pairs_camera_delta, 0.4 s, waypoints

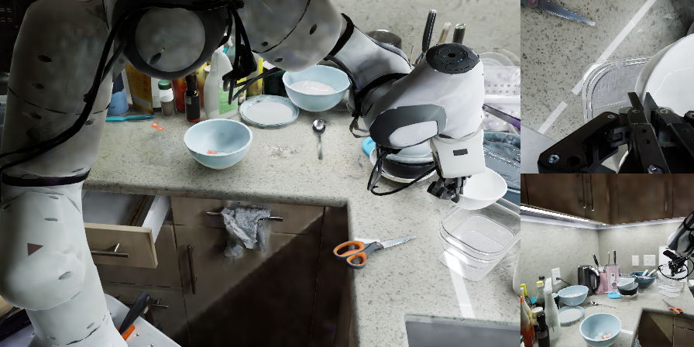R 377 39 918, 31 58 75, 71 -67 23, 5. Camera 766, 0 -80 -60

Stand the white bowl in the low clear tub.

position x=+49 y=+30 z=-4 rotation rx=+0.4 ry=-1.5 rz=-0.9 grip=-5
